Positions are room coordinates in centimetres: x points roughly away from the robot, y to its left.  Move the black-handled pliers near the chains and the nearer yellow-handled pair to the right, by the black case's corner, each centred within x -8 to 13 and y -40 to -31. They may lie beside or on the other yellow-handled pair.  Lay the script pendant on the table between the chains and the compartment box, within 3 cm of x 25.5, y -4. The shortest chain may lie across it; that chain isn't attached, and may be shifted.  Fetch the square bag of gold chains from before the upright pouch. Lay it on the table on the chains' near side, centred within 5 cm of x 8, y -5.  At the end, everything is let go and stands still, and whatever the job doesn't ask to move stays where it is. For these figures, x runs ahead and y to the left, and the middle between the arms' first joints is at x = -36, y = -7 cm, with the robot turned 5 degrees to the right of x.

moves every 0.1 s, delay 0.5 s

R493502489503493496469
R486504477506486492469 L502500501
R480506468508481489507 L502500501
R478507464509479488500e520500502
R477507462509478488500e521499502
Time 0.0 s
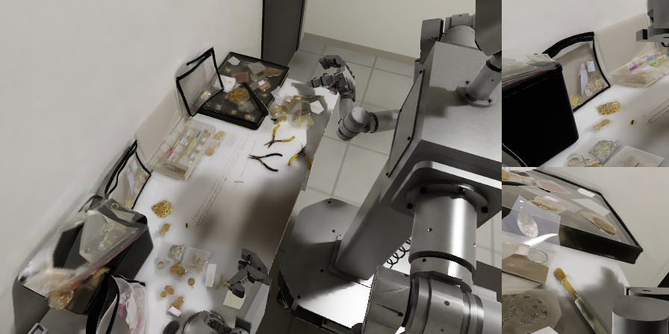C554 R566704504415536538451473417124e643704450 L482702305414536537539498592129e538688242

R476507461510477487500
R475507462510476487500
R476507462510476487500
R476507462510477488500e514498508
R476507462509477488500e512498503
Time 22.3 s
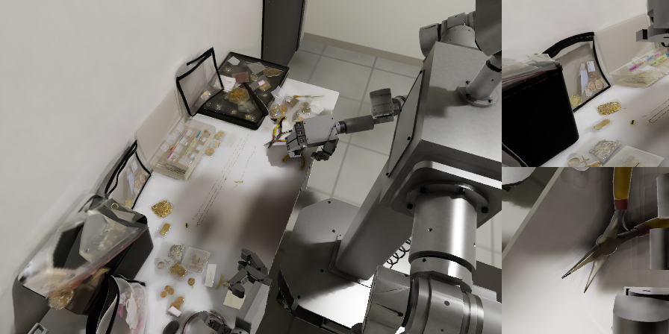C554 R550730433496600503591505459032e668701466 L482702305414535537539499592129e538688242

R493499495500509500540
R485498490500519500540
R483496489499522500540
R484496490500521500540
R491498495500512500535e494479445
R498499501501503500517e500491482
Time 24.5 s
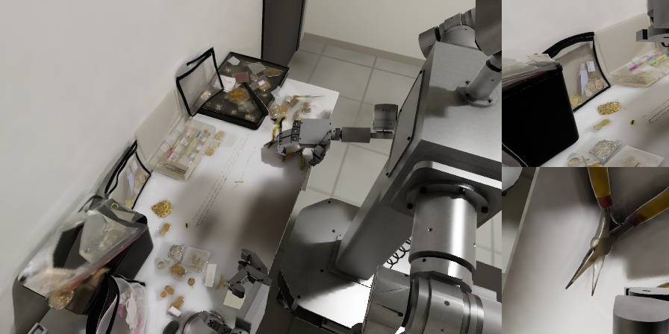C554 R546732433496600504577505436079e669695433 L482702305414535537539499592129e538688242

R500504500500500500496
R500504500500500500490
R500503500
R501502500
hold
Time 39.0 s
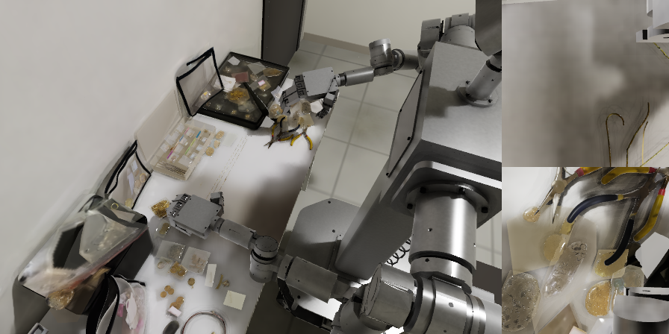C554 R550708465495600503592506461089e662687505 L459733369513597521401512505077e561700293

L509501518
L509501518
L509501518500501500500
L509500519
L509500518500502499500
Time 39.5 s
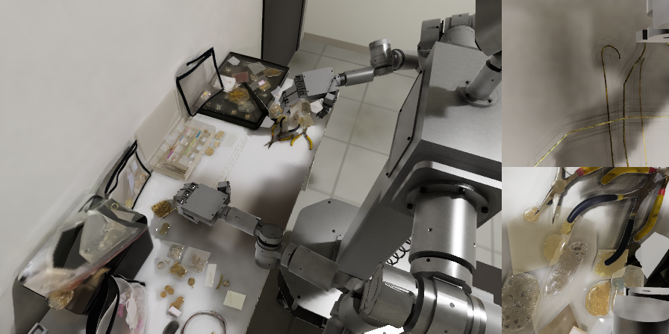C554 R550708465495600503592506461089e662687505 L464733379514597521401512508079e562699298

L509501518
L509501518
L509501519500502500500
L509501519e493496506
L509500519
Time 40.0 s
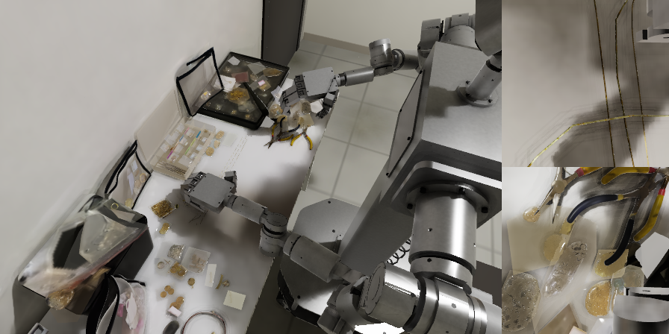C554 R550708465495600503592506461089e662687505 L468733389514597519401512510080e561697302

L509500518501501500500
L510500518500502500500
L508501517
L508500517500501499500
L505500509
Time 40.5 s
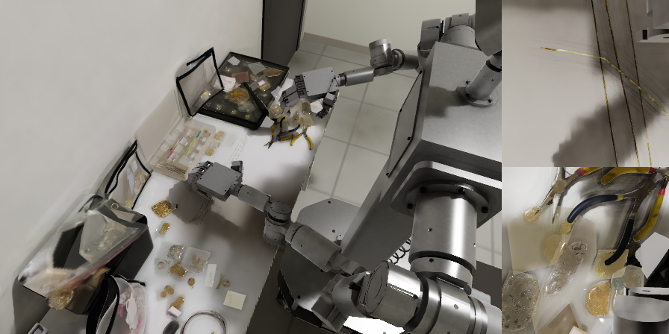C554 R550708465495600503592506461089e662687505 L472733399514597519401512512080e559694307

L502500502
L500501500
hold
hold
hold
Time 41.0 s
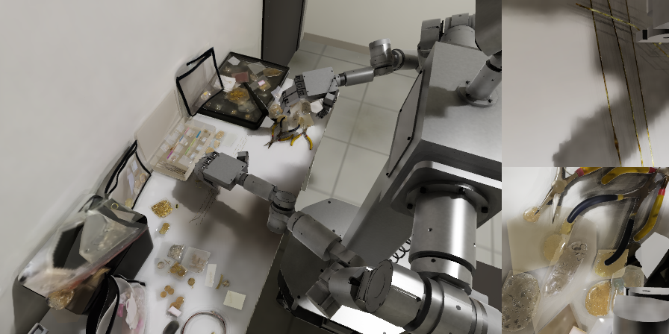C554 R550708465495600503592506461089e662687505 L477733408515597519402513515080e557692312

hold
hold
hold
hold
hold
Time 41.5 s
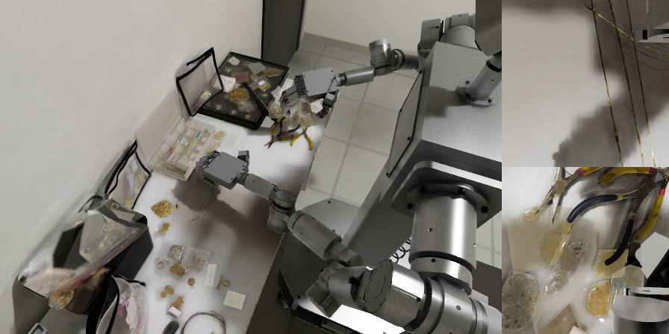C554 R550708465495600503592506461089e662687505 L477733409516597519402513515080e557691312

hold
hold
hold
hold
hold
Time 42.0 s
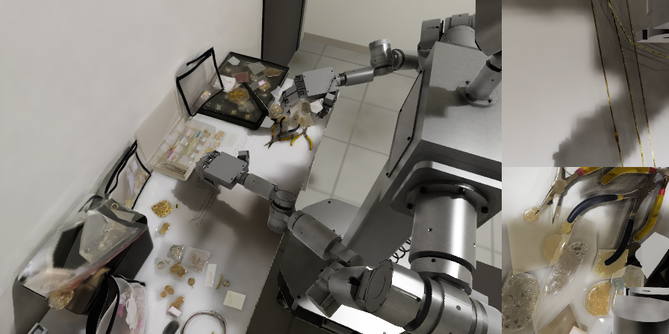C554 R550708465495600503592506461089e662687505 L477733409516597519402513515080e557691312

hold
hold
hold
hold
hold
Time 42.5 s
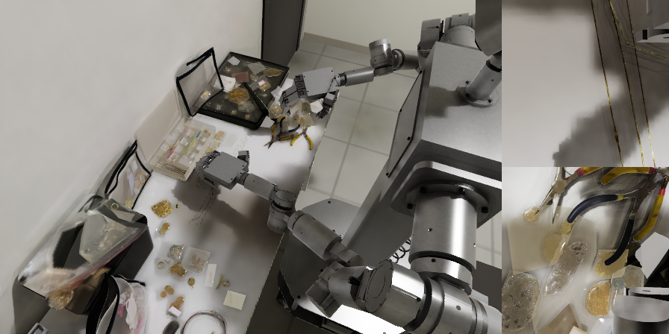C554 R550708465495600503592506461089e662687505 L477733409516597519402513515080e557691312

hold
hold
hold
hold
hold
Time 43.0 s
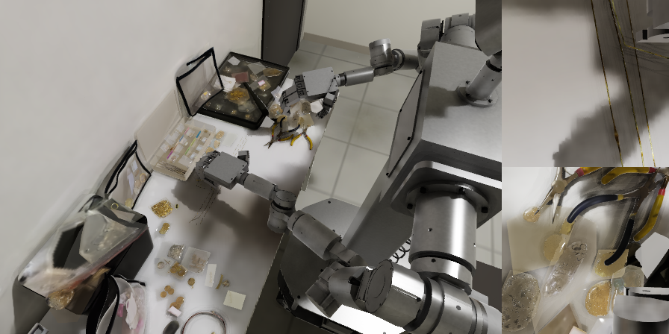C554 R550708465495600503592506461089e662687505 L477733409516597519402513515080e557691312

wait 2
L501499500
L501498500
L500497500
L500495500
L500492500
L501491500
L501488500
